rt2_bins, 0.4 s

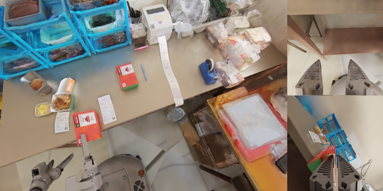R 499 -56 88, 100 4 0, 1 -47 88, 15. L 454 213 -175, 52 -2 -85, -2 -100 2, 119. Base. Camera 384 -345 725, 35 -11 -93, -31 -95 0

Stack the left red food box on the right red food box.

0 99 129 131 128 127 128 220 128 128 128 128 128 128 3 128 128 128
